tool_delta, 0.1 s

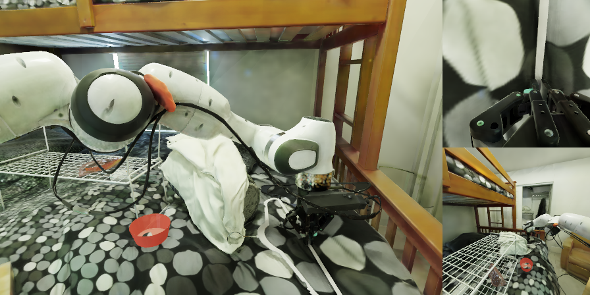R 239 463 605, 2 100 0, -99 2 -11, 9. Camera 501, 0 30 95, 100 1 0

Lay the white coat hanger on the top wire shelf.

R548501424497499498491
